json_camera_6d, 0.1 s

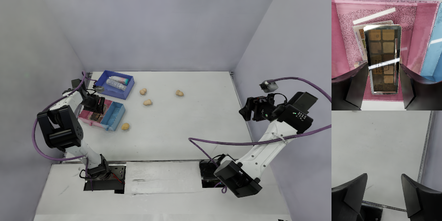R 373 -5 660, -19 -39 90, 97 -19 12, 61. L -425 3 909, 8 16 98, 97 22 -11, 52. Camera 855, 2 -52 -86
{"right": {"position": [0.373, -0.005, 0.660], "rotation": [-0.121, -0.903, -0.413, 0.974, -0.187, 0.125], "gripper": 0.061}, "left": {"position": [-0.425, 0.003, 0.909], "rotation": [0.231, -0.963, 0.138, 0.970, 0.217, -0.113], "gripper": 0.052}}

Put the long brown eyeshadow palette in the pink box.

{"right": {"position": [0.373, -0.005, 0.660], "rotation": [-0.121, -0.902, -0.414, 0.974, -0.188, 0.125], "gripper": 0.062}, "left": {"position": [-0.426, -0.001, 0.917], "rotation": [0.244, -0.966, 0.082, 0.965, 0.234, -0.118], "gripper": 0.011}}
